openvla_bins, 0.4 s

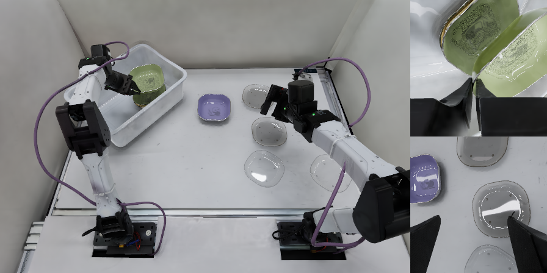R 246 -95 835, -5 -39 92, 95 25 16, 83. L -282 -186 970, 19 7 98, 37 -93 -1, 6. Camera 856, -2 -51 -86

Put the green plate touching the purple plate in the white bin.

128 128 128 128 128 128 255 128 136 141 121 128 128 0
